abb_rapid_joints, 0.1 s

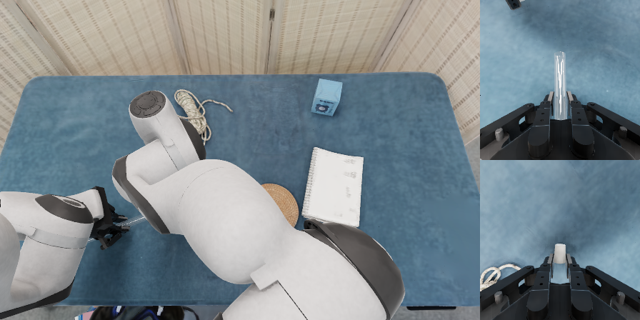R joints 43 46 -4 -88 4 134 122, 542 198 43, 0 0 -100, -77 64 0, 18. L joints 7 9 8 -154 -63 155 93, 379 331 42, 16 -32 -93, -90 -44 0, 19. Camera 226 0 867, 40 4 -92, 7 -100 -1
T_ROB_R: MoveAbsJ [42.9,46.1,-4.0,-88.3,4.3,134.0,122.1], vmax, fine, tool0;
T_ROB_R: g_MoveTo 17.8;
T_ROB_L: MoveAbsJ [6.8,9.2,7.8,-154.0,-62.6,155.0,92.7], vmax, fine, tool0;
T_ROB_L: g_MoveTo 18.7;

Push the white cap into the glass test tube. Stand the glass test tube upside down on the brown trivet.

T_ROB_R: MoveAbsJ [40.6,43.6,-1.5,-88.4,1.5,131.7,100.6], vmax, fine, tool0;
T_ROB_R: g_MoveTo 0.0;
T_ROB_L: MoveAbsJ [6.4,0.2,10.4,-156.1,-45.6,148.1,73.7], vmax, fine, tool0;
T_ROB_L: g_MoveTo 0.2;
